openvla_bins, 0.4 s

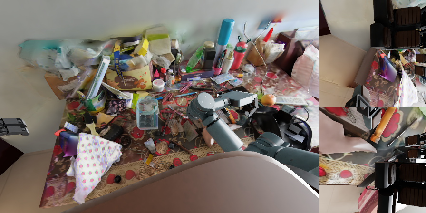R 366 30 726, 17 86 47, -98 16 8, 71, tips -75 -65 115, -91 -147 119, -69 -161 116, -14 -81 61, 5 -92 53. L -482 121 444, -17 48 86, 48 -72 49, 114, tips -78 57 118, -103 183 107, -79 197 103, -12 82 61, 8 92 53. Base. Head -22 49. Camera 627, 0 -65 -76

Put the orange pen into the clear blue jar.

128 129 130 128 128 129 51 129 120 122 137 147 125 137 149 126 128 128 128 128 128 128 128 128 128 128 128 128 201 128 128 128 128 128 128 128 128 128 128 128 128 128 128 128 128 128 128 128 128
